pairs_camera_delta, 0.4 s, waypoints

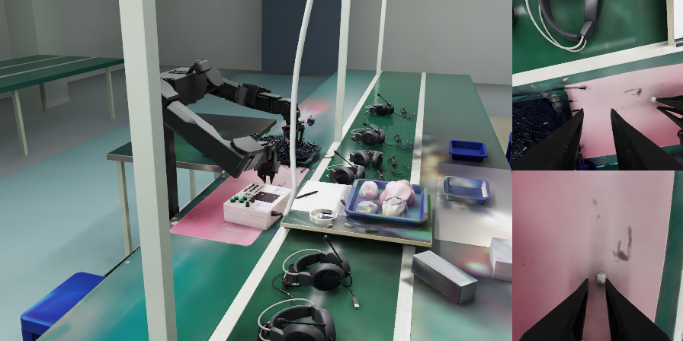R 52 44 2139, 7 74 67, 97 11 -23, 25. L 182 -122 2242, 23 95 21, -50 30 -81, 40. Camera 812, 0 -94 -34

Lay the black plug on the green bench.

R: position x=+10 y=-40 z=-77 rotation rx=+0.7 ry=+1.0 rz=-1.1 grip=+1 | L: position x=+0 y=+0 z=+0 rotation rx=+0.3 ry=-0.1 rz=-0.5 grip=-1
